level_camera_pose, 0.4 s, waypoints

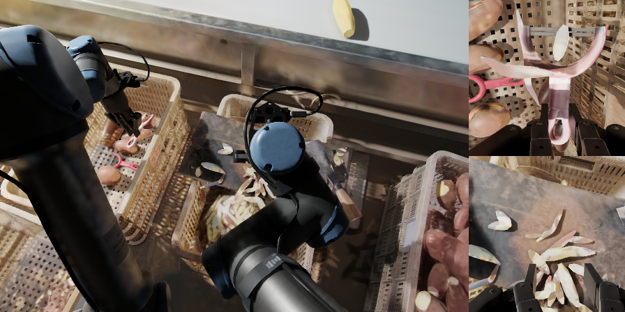R 61 647 337, 1 91 42, 100 0 -3, 48. L -342 833 533, 17 96 -23, 91 -24 -34, 22. Camera 1053, -1 88 47, 100 1 0
R515662334501591542600500497048 L414708383517596477591476466022

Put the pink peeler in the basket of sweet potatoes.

L416737383517596477591476466000
